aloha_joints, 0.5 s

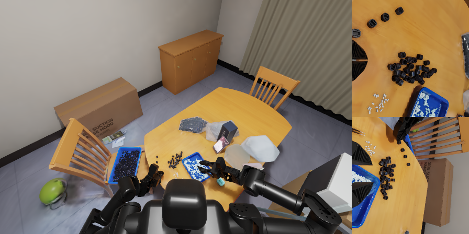R joints -47 -98 64 -147 -71 11 8, 343 -129 174, 46 76 -47, 86 -52 0, 26. L joints 11 46 -1 -150 76 68 34, 341 139 41, 61 -37 -70, -51 -86 2, 2. Camera -62 22 1109, 67 1 -75, 0 -100 -1
[0.196, 0.796, -0.011, -2.618, 1.331, 1.195, 0.602, 0.02, -0.819, -1.719, 1.119, -2.567, -1.248, 0.195, 0.137, 0.28]

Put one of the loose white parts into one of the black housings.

[0.191, 0.832, 0.004, -2.607, 1.325, 1.193, 0.563, 0.00, -0.819, -1.719, 1.119, -2.567, -1.248, 0.195, 0.137, 0.28]
